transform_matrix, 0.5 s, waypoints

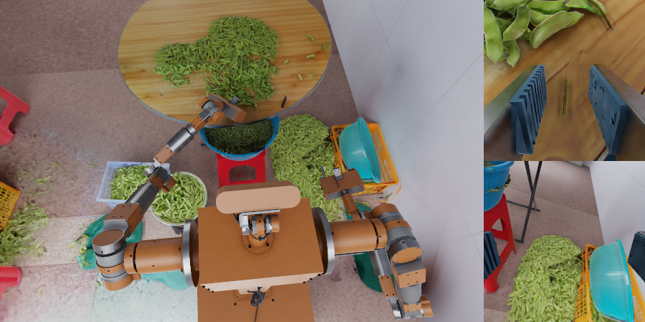R 386 -398 -53, 93 -1 -36, 9 -96 28, 88. L 672 -1 38, 45 -43 -78, -70 -72 0, 28. Camera -146 36 1105, 46 -3 -89, -9 -100 -2
right matrix: 0.344 0.091 0.934 0.386 0.290 -0.957 -0.014 -0.398 0.893 0.276 -0.356 -0.053; gripper: 0.088
left matrix: 0.561 -0.695 0.450 0.672 -0.546 -0.719 -0.430 -0.001 0.623 -0.004 -0.783 0.038; gripper: 0.028

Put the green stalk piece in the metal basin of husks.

right matrix: 0.346 0.091 0.934 0.385 0.290 -0.957 -0.014 -0.400 0.892 0.276 -0.357 -0.055
left matrix: 0.561 -0.695 0.449 0.672 -0.547 -0.719 -0.430 -0.002 0.622 -0.005 -0.783 0.015; gripper: 0.025
